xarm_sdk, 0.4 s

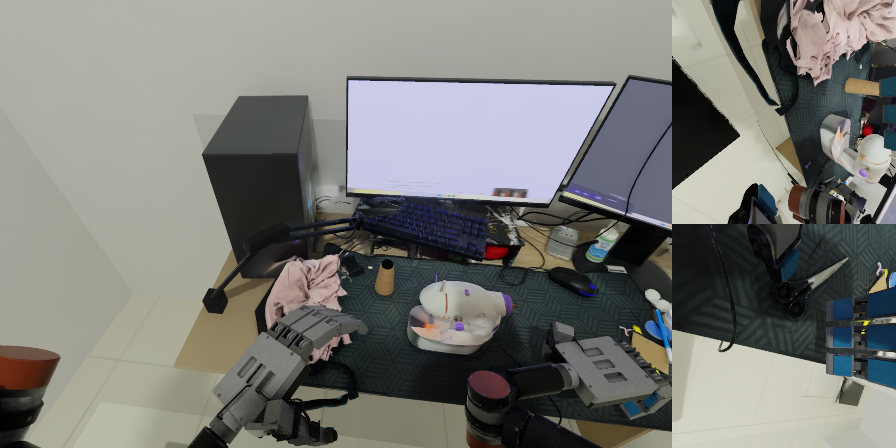R 421 -511 44, -3 -11 -99, 42 90 -11, 51, tips -100 -59 140, -108 -125 141, -81 -140 137, -55 -157 135. L 344 23 155, 0 -42 -91, 99 -10 5, 145, tips -105 36 147, -158 206 126, -127 222 126, -95 235 127. Base. Camera 128 1 743, 75 1 -66, 0 -100 -1
right.set_servo_cartesian([421.4, -511.1, 43.6, -173.5, 1.4, 155.1])
right.set_gripper_position(305)
right.move_thumb(-99.5, -58.7, 140.3)
right.move_index(-108.4, -124.7, 141.1)
right.move_middle(-81.1, -139.9, 137.4)
right.move_ring(-55.0, -157.0, 134.6)
left.set_servo_cartesian([343.9, 23.3, 154.7, 176.8, 24.9, 82.7])
left.set_gripper_position(849)
left.move_thumb(-104.5, 35.9, 147.0)
left.move_index(-157.6, 205.6, 126.2)
left.move_middle(-127.1, 222.0, 126.0)
left.move_ring(-94.7, 234.7, 126.7)
base.move(0.0, 0.0, 0.0)

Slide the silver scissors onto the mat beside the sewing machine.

right.set_servo_cartesian([420.7, -510.2, 40.1, -173.6, 1.5, 155.1])
right.set_gripper_position(336)
right.move_index(-109.1, -125.7, 141.5)
right.move_middle(-81.8, -141.0, 137.7)
right.move_ring(-55.7, -158.1, 135.0)
left.set_servo_cartesian([344.0, 23.4, 154.7, 176.8, 24.8, 82.7])
left.set_gripper_position(847)
left.move_thumb(-104.4, 35.7, 147.1)
left.move_middle(-126.9, 221.6, 126.2)
left.move_ring(-94.6, 234.5, 126.8)
